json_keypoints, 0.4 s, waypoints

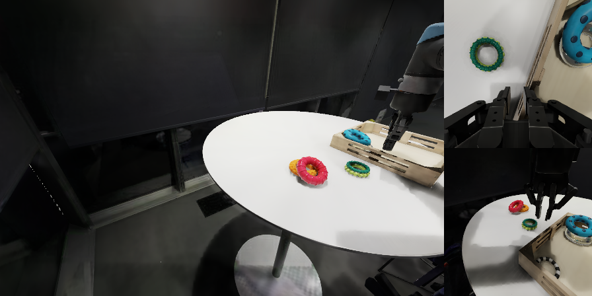R 438 -132 99, 0 0 -100, 33 -94 0, 19. Camera 278 551 364, 76 -43 -50, -50 -87 -2
{"arm": {"points": [437.9, -132.2, 219.5, 431.2, -113.7, 99.5, 444.2, -150.8, 99.5]}}

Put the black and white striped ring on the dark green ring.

{"arm": {"points": [419.6, -159.0, 246.4, 413.6, -140.9, 126.3, 426.5, -178.1, 126.5]}}
